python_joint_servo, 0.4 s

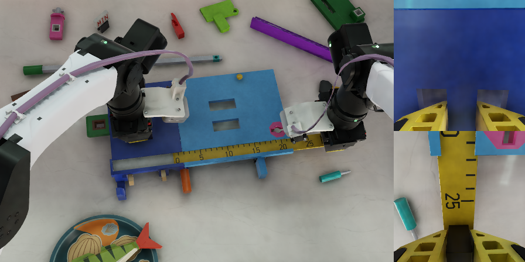R joints 5 109 79 -61 -1 -93, 347 -276 55, -1 1 -100, 99 14 -1, 17. L joints -31 125 100 -59 4 52, 378 69 41, 5 -10 -99, -99 -13 -4, 21. Camera 3 2 859, 40 -5 -91, -3 -100 4
right.servo_j([0.092, 1.898, 1.385, -1.060, -0.012, -1.617])
right.gripper.move(0.017)
left.servo_j([-0.537, 2.182, 1.748, -1.030, 0.062, 0.901])
left.gripper.move(0.021)

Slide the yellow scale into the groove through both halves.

right.servo_j([0.157, 1.889, 1.373, -1.048, -0.011, -1.553])
right.gripper.move(0.015)
left.gripper.move(0.000)
